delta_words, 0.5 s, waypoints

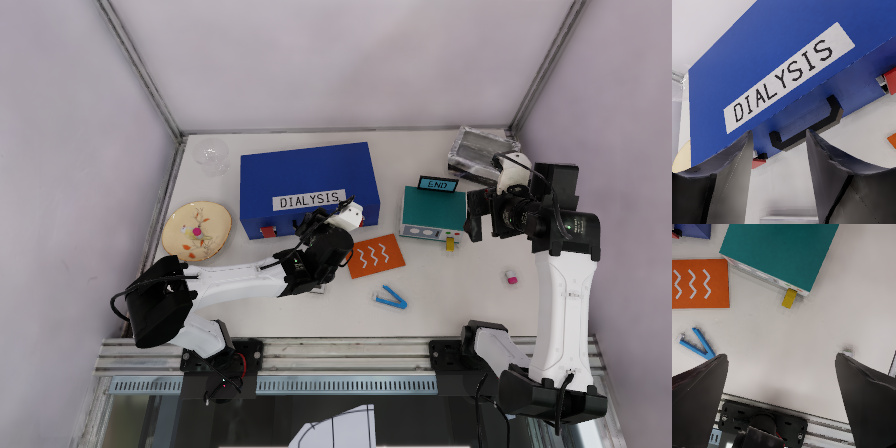R 300 681 399, -18 72 67, 97 1 25, 84. L -71 786 467, 1 26 97, 80 58 -16, 40. Camera 962, -2 86 50, 100 3 0

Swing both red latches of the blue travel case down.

R left 33 down 19 away 10 tipnear 1 ccw 9 tipright 6 close 13 L left 36 down 31 near 8 tipnear 13 ccw 9 tipright 19
